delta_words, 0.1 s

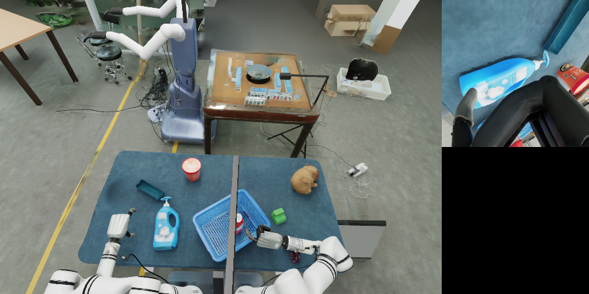R 198 1100 372, -40 57 72, -92 -27 -30, 84, tips 0 73 141, -10 146 157, -15 76 85, -31 80 76, -49 80 72. L -392 1094 389, 38 82 42, 0 -45 89, 96, tips 7 64 141, 20 153 141, 24 82 98, 35 81 74, 51 81 66. Camera 1266, 2 79 62, 100 -3 0

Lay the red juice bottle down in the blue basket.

R left 18 down 6 near 1 tipaway 4 ccw 6 tipright 6 close 2
